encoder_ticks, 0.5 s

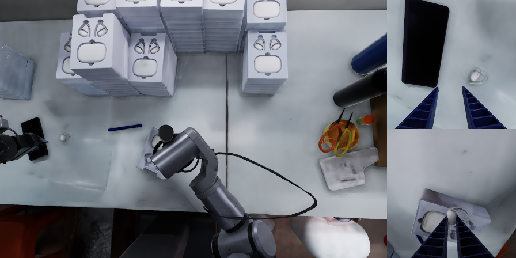R joints -32 -25 27 -98 -41 96 39, 332 -99 72, -1 14 -99, -100 -3 0, 15. L joints -19 58 -18 -87 54 75 43, 360 419 64, 16 6 -98, 54 -84 4, 42. Camera 328 -237 868, 12 9 -99, 2 -100 -9
1680,1769,2357,938,1578,3137,2490,15,1833,2708,1847,1064,2665,2896,2535,42

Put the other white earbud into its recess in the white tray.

1562,1880,2488,1056,1596,3103,2536,9,1716,2580,1919,1233,2615,3033,2065,42
